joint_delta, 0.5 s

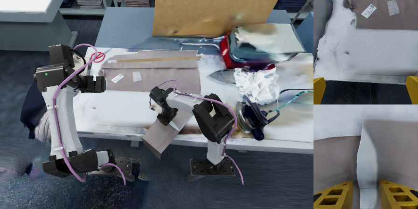R joints 42 109 69 -52 0 -9, 241 -35 16, -2 -3 -100, 78 -63 0, 27. L joints 13 76 99 -84 6 12, 272 294 309, 48 1 -88, -1 -100 -1, 93. Camera -118 7 880, 47 2 -88, 1 -100 -2

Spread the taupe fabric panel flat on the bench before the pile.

R502507478538502513484
